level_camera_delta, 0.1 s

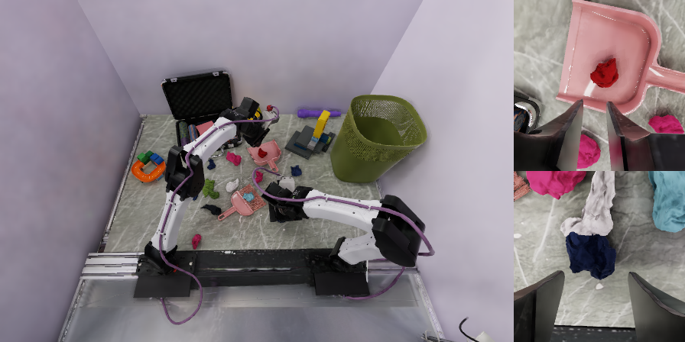R 118 813 290, -1 92 39, 100 -2 8, 64. L 20 749 602, 50 78 37, 55 4 -84, 24. Camera 858, 2 86 52, 100 -2 0

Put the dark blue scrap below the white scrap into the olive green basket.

R495511504502499502501 L456495508509505514501
